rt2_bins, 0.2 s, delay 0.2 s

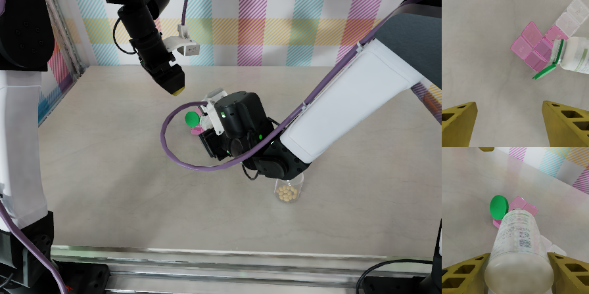R 328 40 79, 82 39 -41, 52 -82 26, 49. L 426 162 132, 15 -23 -96, -81 -58 1, 63. Camera -150 5 479, 72 5 -69, 5 -100 -1

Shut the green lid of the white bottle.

0 128 128 128 128 128 128 148 128 128 128 128 128 128 86
